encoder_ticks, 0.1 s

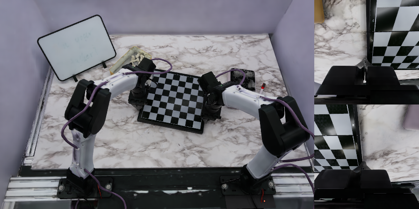R joints 25 96 56 -39 6 38, 267 -178 22, 21 -2 -98, -24 -97 -3, 0. L joints -31 118 84 -46 -2 -15, 336 110 17, 16 -4 -99, -25 -97 0, 0. Camera -169 45 953, 48 -1 -88, -2 -100 1
2328,3144,2691,1605,2118,2482,0,1699,3394,3007,1529,2022,1880,0

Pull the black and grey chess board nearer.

2365,3081,2646,1647,2068,2520,0,1645,3308,2923,1577,2079,1807,0
